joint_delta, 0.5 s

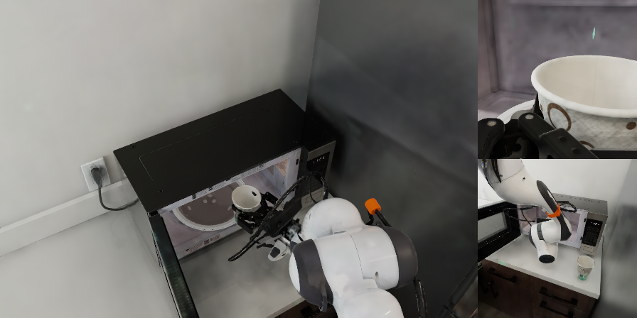R joints -8 36 -7 -117 138 105 20, 741 -27 183, 89 46 5, 46 -89 -1, 77. Camera -77 287 1253, 66 -25 -71, -35 -94 0

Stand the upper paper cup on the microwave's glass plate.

R529580517637530563519501
